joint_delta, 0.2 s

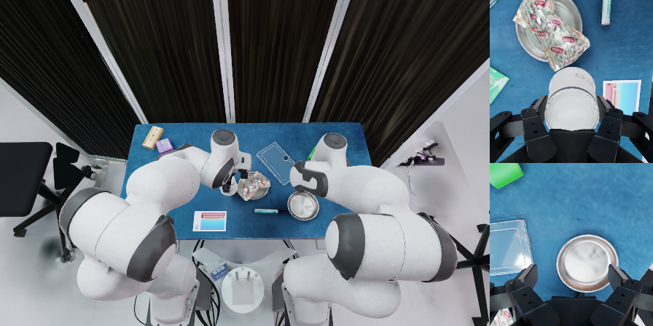R joints 7 -14 -14 -161 -7 149 15, 373 -281 141, 2 -1 -100, -86 -51 -1, 85. L joints -9 -10 -19 -153 -4 145 21, 368 60 156, 2 1 -100, -100 2 -2, 58. Camera -119 -9 1199, 48 0 -88, 2 -100 1

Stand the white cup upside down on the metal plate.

R430441420478455475377501 L466580438586525483371501
